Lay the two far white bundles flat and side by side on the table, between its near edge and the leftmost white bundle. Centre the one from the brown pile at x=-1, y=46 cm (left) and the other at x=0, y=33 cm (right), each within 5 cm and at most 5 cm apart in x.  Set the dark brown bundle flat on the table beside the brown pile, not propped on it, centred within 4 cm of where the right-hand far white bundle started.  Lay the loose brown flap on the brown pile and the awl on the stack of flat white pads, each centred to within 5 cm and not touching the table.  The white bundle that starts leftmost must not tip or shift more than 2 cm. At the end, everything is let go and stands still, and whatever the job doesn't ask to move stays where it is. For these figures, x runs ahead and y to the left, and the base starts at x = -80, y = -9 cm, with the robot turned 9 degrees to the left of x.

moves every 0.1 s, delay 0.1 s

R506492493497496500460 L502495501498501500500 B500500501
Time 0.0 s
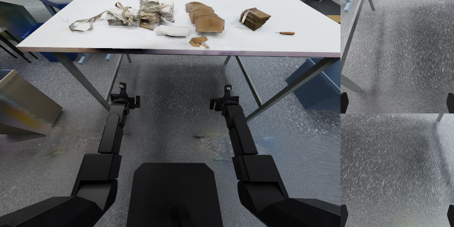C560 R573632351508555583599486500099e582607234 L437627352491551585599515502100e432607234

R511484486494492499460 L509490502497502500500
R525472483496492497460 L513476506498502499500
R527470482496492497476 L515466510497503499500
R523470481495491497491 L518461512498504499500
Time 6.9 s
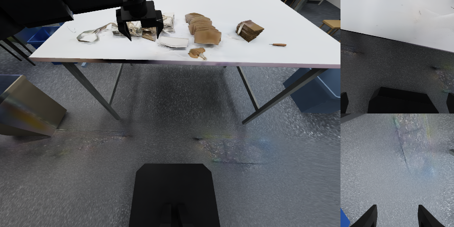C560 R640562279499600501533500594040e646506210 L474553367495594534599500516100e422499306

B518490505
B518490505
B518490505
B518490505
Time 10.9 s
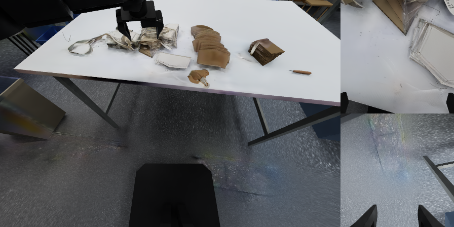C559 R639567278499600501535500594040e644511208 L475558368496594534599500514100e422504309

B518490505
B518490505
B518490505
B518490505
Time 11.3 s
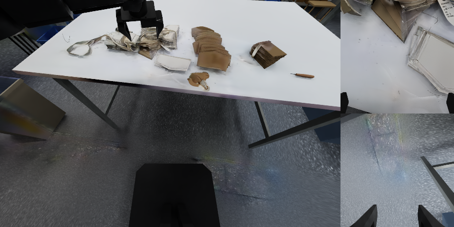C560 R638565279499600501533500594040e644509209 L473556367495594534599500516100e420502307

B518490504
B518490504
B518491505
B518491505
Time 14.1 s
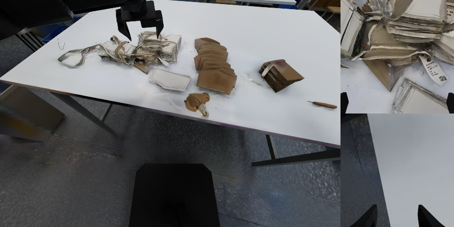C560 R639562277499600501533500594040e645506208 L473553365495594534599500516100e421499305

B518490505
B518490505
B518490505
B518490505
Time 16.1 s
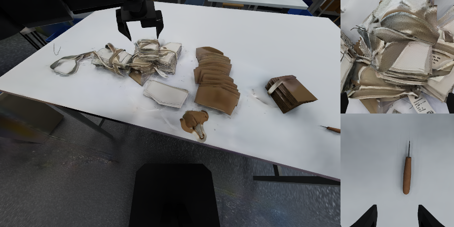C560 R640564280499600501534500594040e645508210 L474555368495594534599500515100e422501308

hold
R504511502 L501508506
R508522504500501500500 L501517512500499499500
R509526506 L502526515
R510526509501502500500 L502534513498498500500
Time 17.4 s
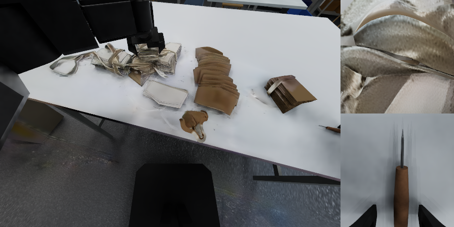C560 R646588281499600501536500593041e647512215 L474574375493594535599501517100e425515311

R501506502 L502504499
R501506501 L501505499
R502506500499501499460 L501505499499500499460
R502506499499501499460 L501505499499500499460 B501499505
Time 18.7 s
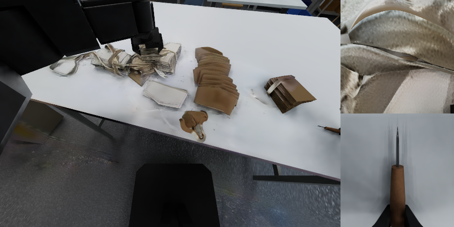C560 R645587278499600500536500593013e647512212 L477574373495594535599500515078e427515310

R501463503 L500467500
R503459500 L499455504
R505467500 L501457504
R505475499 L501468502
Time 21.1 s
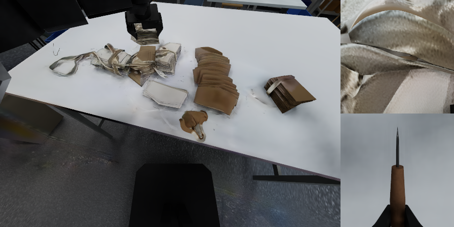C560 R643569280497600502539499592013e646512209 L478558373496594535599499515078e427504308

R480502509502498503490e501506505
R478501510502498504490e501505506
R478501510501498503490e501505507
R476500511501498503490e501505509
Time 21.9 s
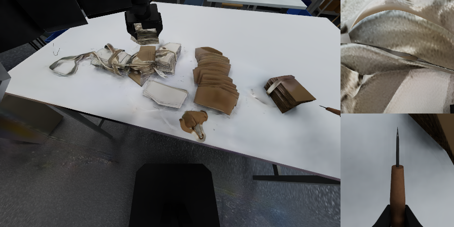C560 R629571287488599506540500592013e647517213 L478558373496594535599499515078e427504308

R473494510501496502490e501498512
R474492509501496501490e501497513
R474490509501497500490e500495512
R475490506500497500490e500493511
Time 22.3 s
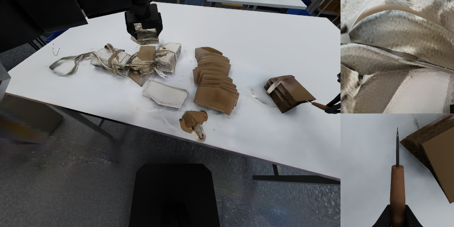C560 R620570291484598507539500592013e647518217 L478558373496594535599499515078e427504308

R476490505501497500490e500493511
R478490504e500492509
R479490502500498499490e500491509
R479488501e500490508
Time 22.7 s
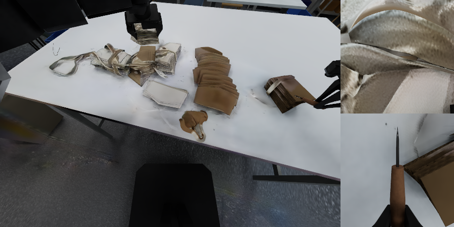C560 R611568294482598508539500592013e647518221 L478558373496594535599499515078e427504308

R482489499e500489506
R483489497e500489504
R485490495e500489503
R487491495e500489501
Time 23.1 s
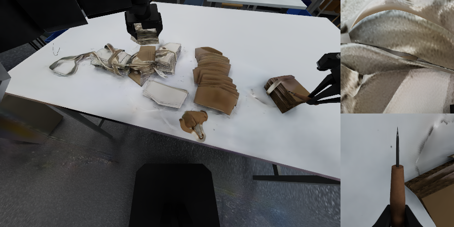C560 R603565295482598508538499592013e647516224 L478558373496594535599499515078e427504308

R488491494500500499490e500489501
R489491493e500489499
R491492491499501499490e500489498
R491493492e499490498
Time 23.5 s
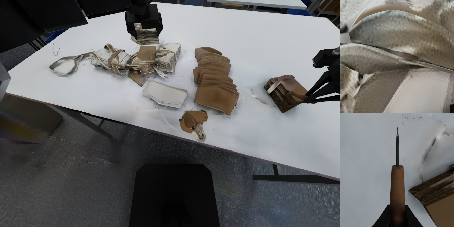C560 R598563295482598508539499592013e647514226 L478558373496594535599499515078e427504308

R493494492499501499490e500490497
R494494491e500491497
R495494491499501499490e500492495
R496496491499502499490e500493495
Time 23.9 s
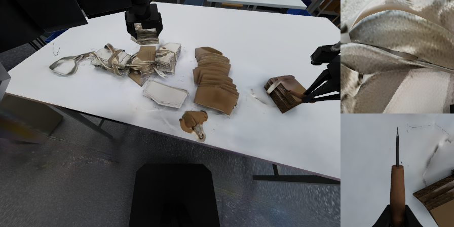C560 R595561294483598508540500592013e647511227 L478558373496594535599499515078e427504308

R496496492e500494495
R498497491e500495494
R499497491499502499490e500495494
R499497492e500496494
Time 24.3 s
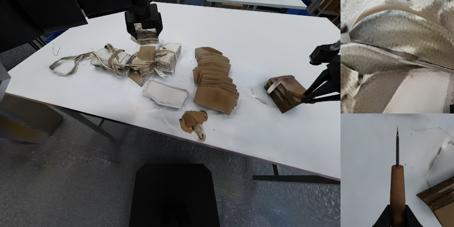C560 R593560293484598508541500591013e647510227 L478558373496594535599499515078e427504308

R499498493e500497494
R500499494e500498494
R501499495e500498494
R501499495
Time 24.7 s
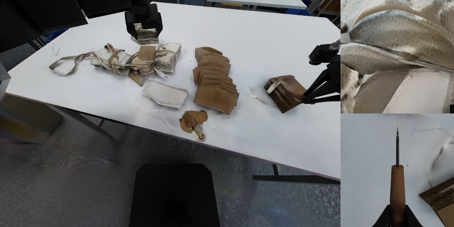C560 R592559292484598507542500591013e647509227 L478558373496594535599499515078e427504308

R502499495
R502499495
R501499496
R500500498
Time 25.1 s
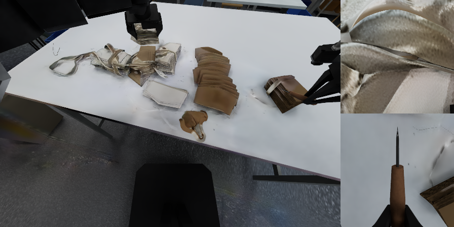C560 R592559291484598507542500591013e647509226 L478558373496594535599499515078e427504308

hold
hold
hold
R489503503 L489500494500501500490
R478507506499501499490 L478499487500503500490
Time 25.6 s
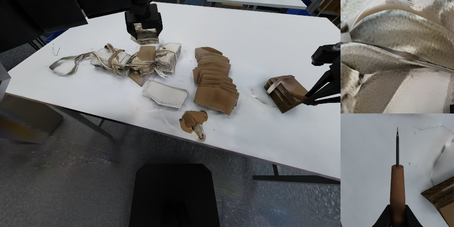C560 R592559291484598507544500590013e647509227 L477558372496594535599499514078e425504308

R467509508499497498490 L469498483500503500490
R461509510500495498490 L469498482500504500490
R461507509499496498490 L472499481500505500490
R462506508499497498490 L472500481500505500490
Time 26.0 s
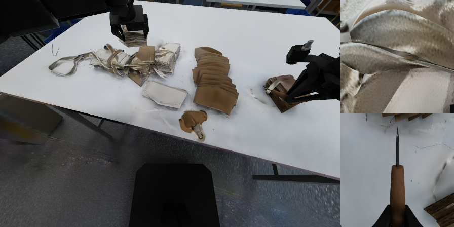C560 R582561294486599507547501588013e645510237 L465557367497594535599499511078e413503302

R462505509500496499490e487496545 L472500481500505500490
R462503509500496499490e484491545 L471500481500504501490
R464500510500497497490 L471500482500504501490
R462501510500497498490 L472500482500505500490
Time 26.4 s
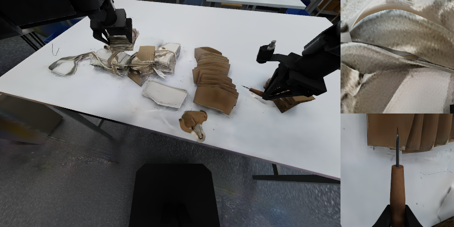C560 R569563298488599505547501588013e641509253 L453557360499594535600499505078e400503293

R462501509500497498490 L470500482500504500490
R463500510500497498490e473483543 L469500482501503500490
R462500510500496498490e469477542 L470499483501504501490
R465499510500497497490 L470499483501504501490
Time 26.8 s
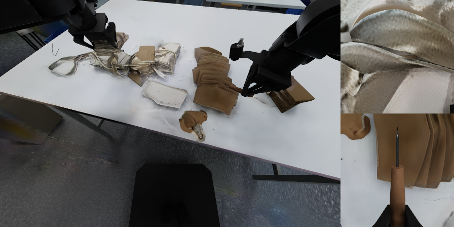C560 R555563302490599504547501588013e632507270 L440557353502594534600499499078e389503282

R464501510 L469499484501503501490
R464502511498499498490e463482536 L468500483500503501490
R463502511e459477534 L469500484500504501490
R465498515502499497490 L468499484501504501490
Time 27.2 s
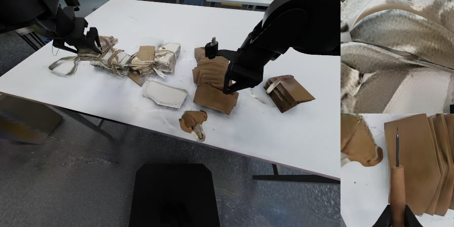C560 R542563305492600502546502589013e621501283 L428557346504594534600499492078e380503270

R465500513500500498490 L468499484501503501490
R464502511e457483526 L467499484501502500490
R462502512499499498490e454479524 L468500484501503500490
R466498515501499496490 L467500484501502501490
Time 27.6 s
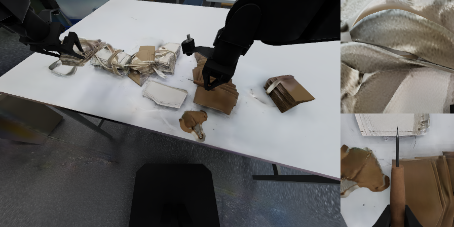C560 R529563309494600501546502589013e606495294 L416557339506594534599499486078e373504257

R463500514 L466499485501502501490
R463501512500500499490 L466499485500502501490
R462501511499500499490e454487515 L463502486500501501490
R460502510499500499490e452485512 L462504487501501501490
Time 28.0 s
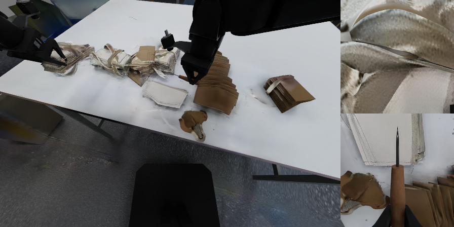C560 R517563313496600500547502588013e592490300 L405557331508594533598499478078e368505244

R464502516502500496490 L465514488500500501490
R463504513 L469522489500500501490
R468515510499501499490 L479533492
R474526506e465509510 L485541494498498501490
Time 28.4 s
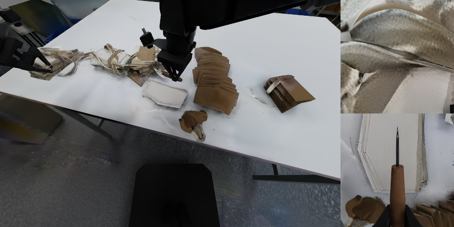C560 R504563318499600501547500588013e577487305 L395561327510593536597500475078e367507236

R484534502e473513509 L492541496497499501490
R493531502 L494536497497499501490
R495525500 L495528499
R495522499 L496524499
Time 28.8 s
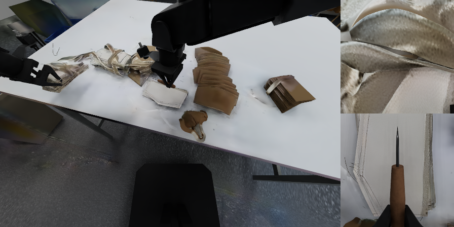C560 R500573319499600499549501587013e570491307 L392574326509593535597499477078e367508236

R493518499 L496521500
R493516499 L497520500
R493515498 L499518501
R493512499 L500515501
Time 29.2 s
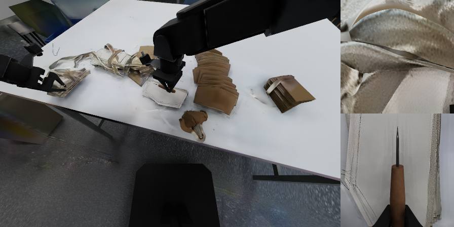C560 R500579319499600499549501587013e569494309 L391580325509593535597499478077e367508237

R494509499 L499512501
R494509499 L498511501
R494510499 L499513502
R494512498 L500514501
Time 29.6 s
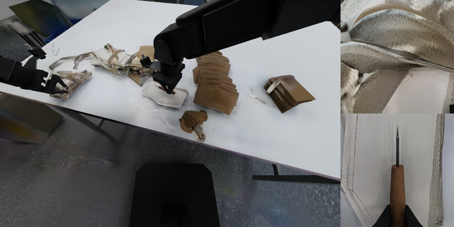C560 R500581319499600499549501587013e568496309 L391582325509593535597499478077e367509238

R493512499 L500514501
R493508499 L499511501
R494505499 L498508501
R494504499 L499506502
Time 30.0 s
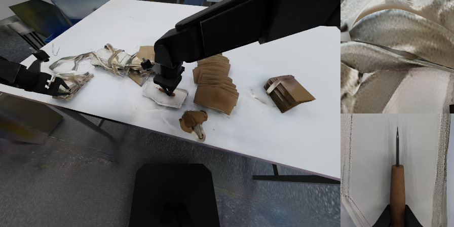C560 R500583319499600499549501587013e568497310 L391584325509593535597499477077e367509239

R494504499 L499506502
R494504499501498500516 L499506502499500502524
R494504499501498500516 L499506502499500502524
R495504498500499500514 L501505501499501500521
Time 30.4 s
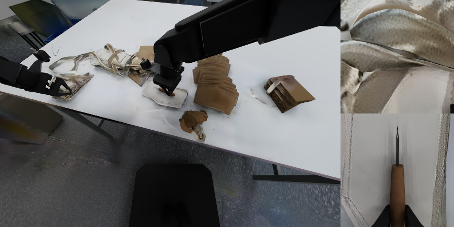C560 R500583319499600499548501588020e567497310 L391585326508593535597500477087e367509240

R497503499 L499504500
L498502500
hold
hold
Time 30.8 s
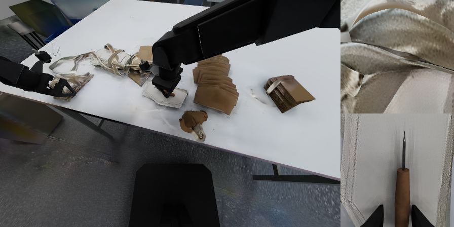C560 R499584319499600499548501588027e566497310 L391586326508594534597500477100e367509240

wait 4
R500483500 L500484500
R500466500 L500468500
R502446501 L502447504503500500500
R506434504 L506435506505500499500
R520446502502504502540 L513443507505500498500
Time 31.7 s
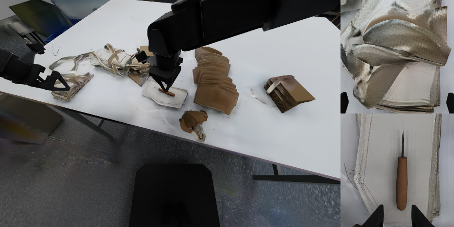C560 R499572319501600499548501588027e568491308 L391575326507595530597501476100e367508239

R530461502502508503540 L520453510504501498500
R537478498501509503540 L530469513503503498500
R539486496501510503539e540485482 L536477518504505499500
R540490495501510503527e539488481 L540487517502506499500
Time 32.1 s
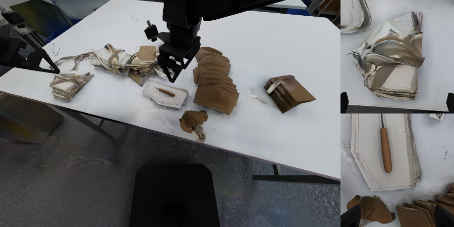C560 R509560319498600501557501582081e580483302 L396560330507594533597501478100e367506240

R543492497502509501511 L538490516502505499500
R542497495501509502500 L537493515502505499500
R542498495501510502500 L538493515502505499500
R541495495502509502500 L538494515502504498500e508504526
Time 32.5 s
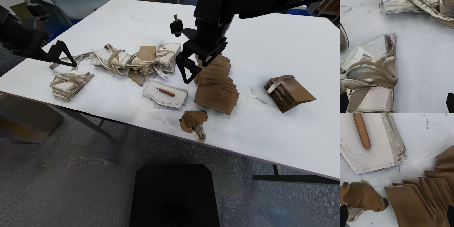C560 R523559319495600504567500574099e593481296 L409559336508594534596501473100e370505250

R541495496502509502500 L538495515502504498500e509504526
R541496495502510502500 L537500513501505499500
R541496496502510502500 L536500513500505500500
R541495496502509502500 L535500514500504500500
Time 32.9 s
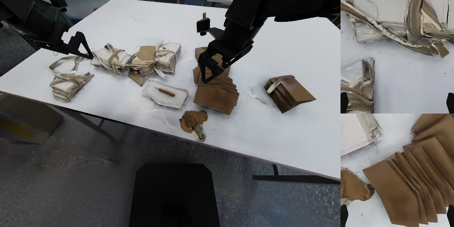C560 R538559318494600506577501564099e607482288 L423557343512593536595500469100e374506261

R541495497503510502500 L534500514501503500500
R540496496503510502500e537510469 L531501515501503499500
R540496495502510502500e536512468 L530501515500503499500
R538497494502510503500 L529501516500502500500
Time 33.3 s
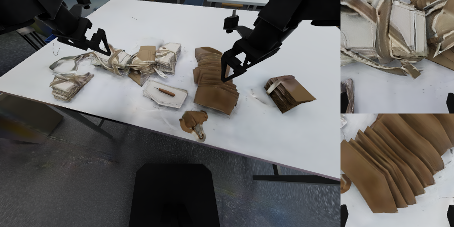C560 R553558317494599511584499554099e619484277 L437557349514592536593500464100e380506272

R538497496503510503500 L531500517501502500500
R539498494502510502500 L531500516501502499500
R540496496503510502500 L530500516500502499500
R539496495503510502500 L529500516500502499500
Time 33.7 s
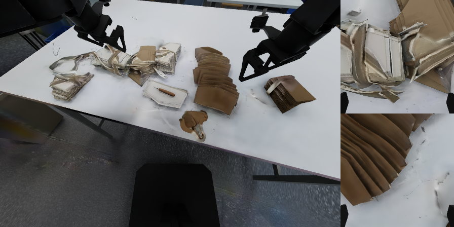C560 R568559317493599515591500541099e630488266 L449557355515592536592500461100e388505282

R539497495503510502500 L530500517501502500500
R538497495503510502500e523518464 L530500517501502499500
R539497496503511502500e521519464 L530500517501502499500
R537498497502511503500 L529500517500502499500
